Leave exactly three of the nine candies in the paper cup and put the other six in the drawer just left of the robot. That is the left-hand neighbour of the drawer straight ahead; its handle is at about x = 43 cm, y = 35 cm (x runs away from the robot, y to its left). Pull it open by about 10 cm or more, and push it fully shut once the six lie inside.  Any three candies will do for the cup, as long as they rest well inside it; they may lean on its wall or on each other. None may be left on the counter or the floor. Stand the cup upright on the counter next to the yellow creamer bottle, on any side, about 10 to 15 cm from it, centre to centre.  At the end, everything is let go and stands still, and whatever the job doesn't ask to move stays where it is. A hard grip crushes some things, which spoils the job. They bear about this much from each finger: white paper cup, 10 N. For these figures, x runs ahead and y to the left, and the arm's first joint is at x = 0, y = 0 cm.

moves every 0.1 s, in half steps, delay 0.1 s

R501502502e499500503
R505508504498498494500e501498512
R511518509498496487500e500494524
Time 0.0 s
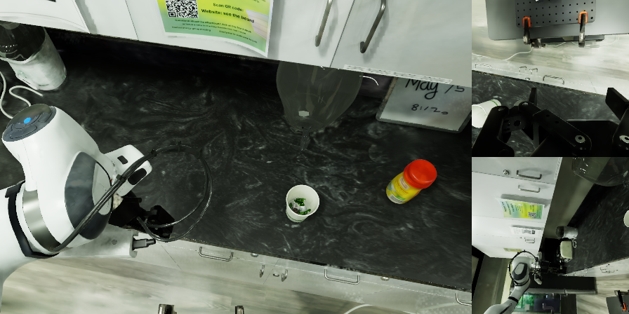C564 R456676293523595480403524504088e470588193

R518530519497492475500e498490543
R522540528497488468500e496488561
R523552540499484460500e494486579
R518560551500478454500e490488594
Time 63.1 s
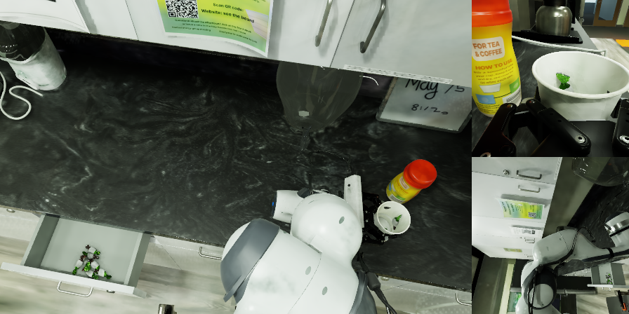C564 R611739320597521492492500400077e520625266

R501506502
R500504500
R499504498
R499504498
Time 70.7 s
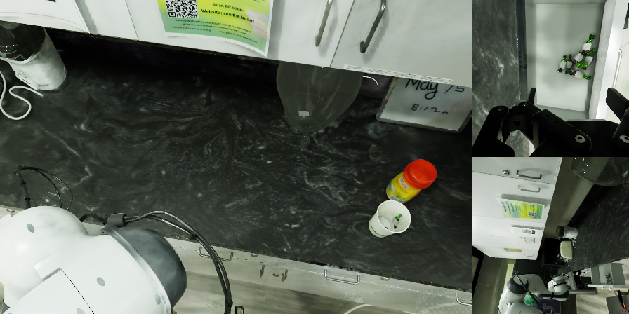C564 R385742302505597524485525404089e461599257

R504496502
hold
hold
hold
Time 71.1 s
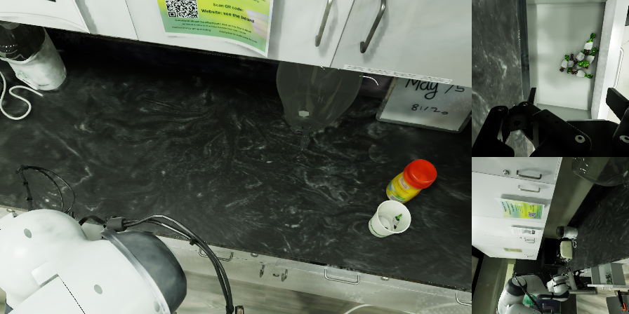C564 R385741302504597525483526405089e461598255

hold
hold
R494508502498516501460
R490516502497532502460
R487522502495546503460
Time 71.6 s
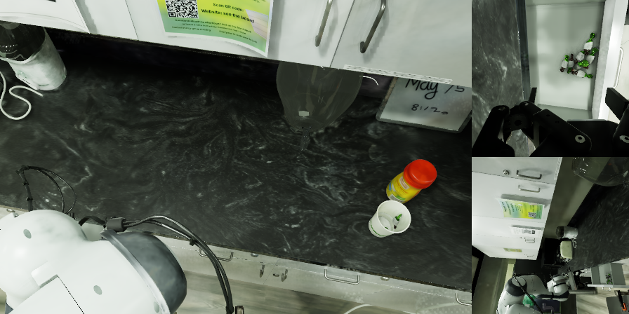C564 R386741303504597525479526406082e461599255

R482528503492552503460
R478532503490556502469
R476534504488556501478
R476536504487558502488
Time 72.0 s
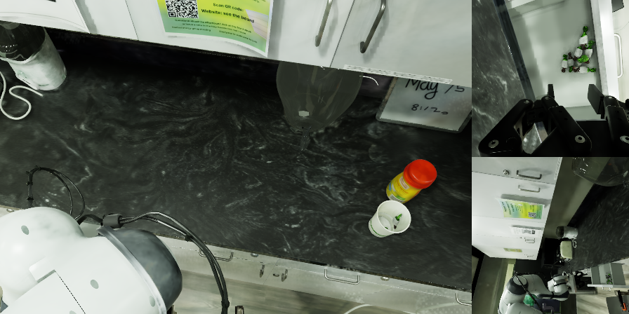C564 R385743303507597523456523413044e459600257

R478538503487558502500
R480540502487558502500
R480540502488558501500
R478540500487558499500
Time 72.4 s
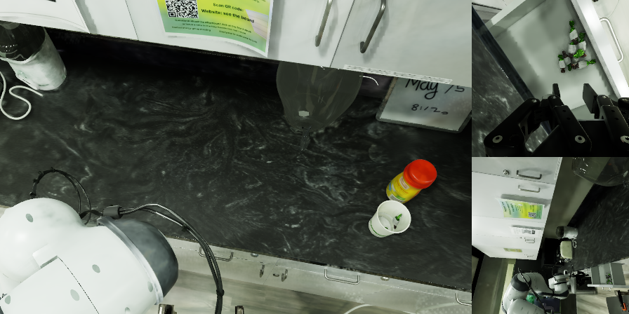C564 R383746304508598517432518429036e458603261

R477540499487558499500
R477540499486558500500
R479540498487558502500
R482540498486558500500
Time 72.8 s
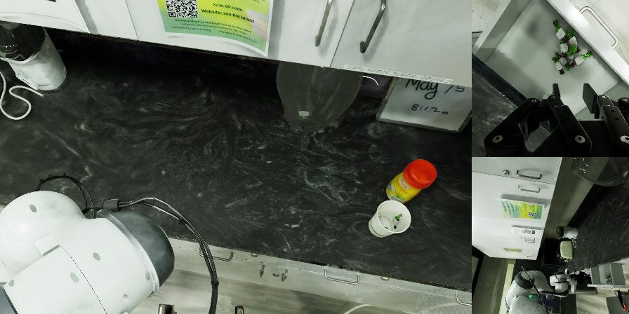C564 R380749304509599510414513450036e456607264

R482540498486556500500
R481540496486556500500
R481540496486556500500
R479542495486558500500
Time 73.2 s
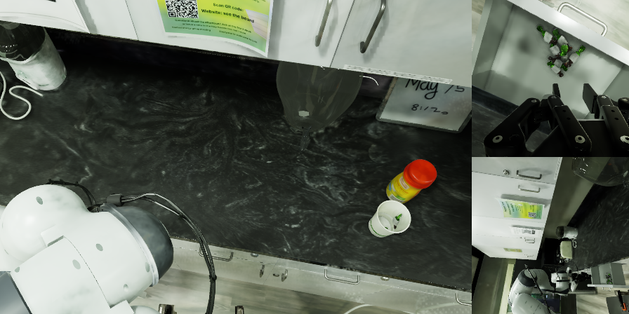C564 R379753305508600504403508476036e455610267

R479542495486558500500
R477542494487558502500
R477542494487556502500
R475542495488556504500
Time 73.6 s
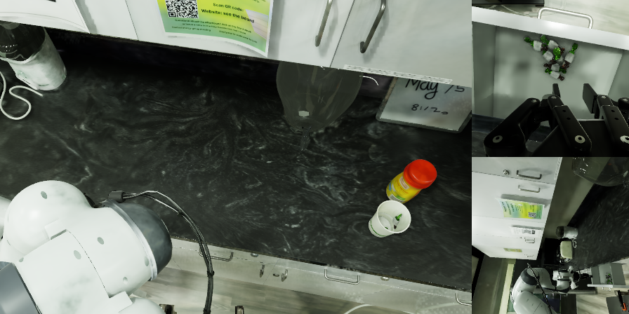C564 R377756305506600498400506505036e453613270

R474544494486556505500
R474546494486556505500
R474548494486556505500
R476566490488550504500
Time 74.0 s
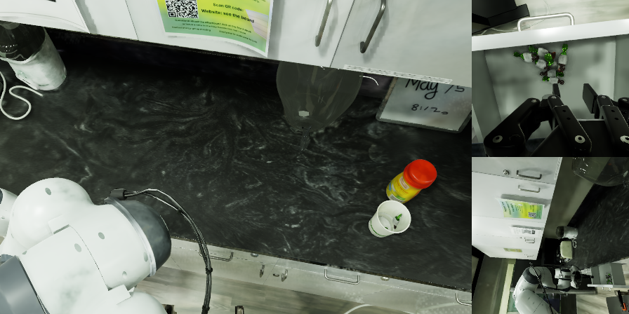C564 R375759306502600493405504532036e452615272

R476586487488542504500
R480604482490528502500
R482618478490518500500
R482624478492510498500
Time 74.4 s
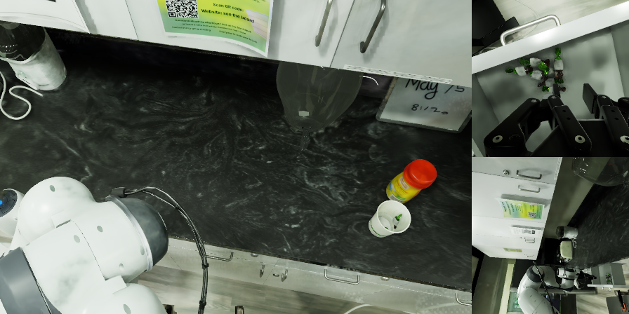C564 R374768305498600491413503550036e450620275

R484598484494504499500
R484592487
R488584489
R492580491
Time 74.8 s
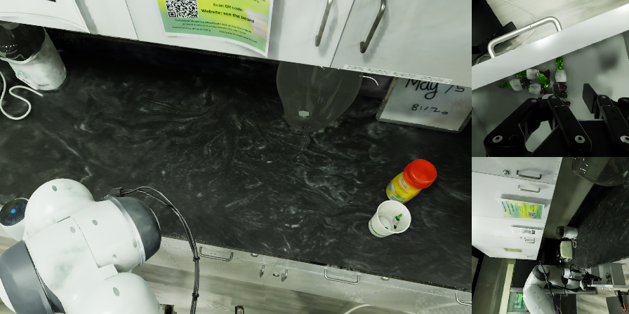C564 R373780303497599489415503552036e445628278

R490574490
R490568490
R492562491
R492556491
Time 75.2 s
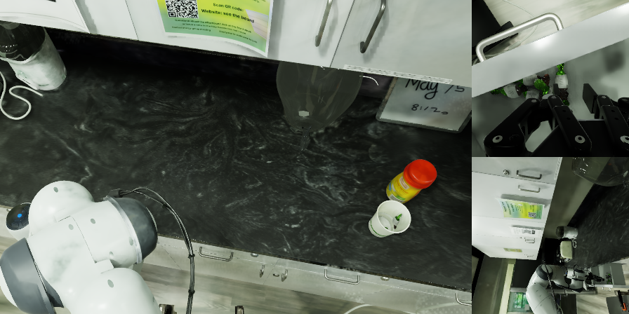C564 R373786302497599489415503552036e443633280

R493550493
R490548492
R488546494
R487546495
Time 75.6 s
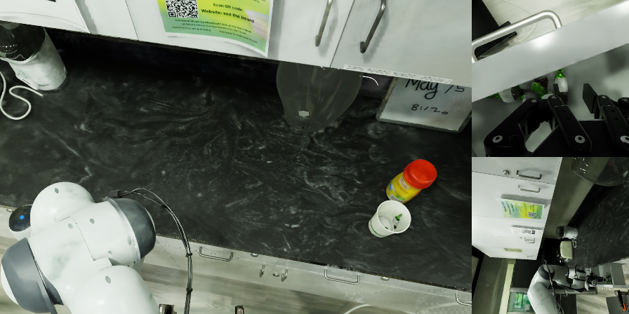C564 R372790303496599489415503552036e442636281

R488546494
R493542493
R494536492
R497532492
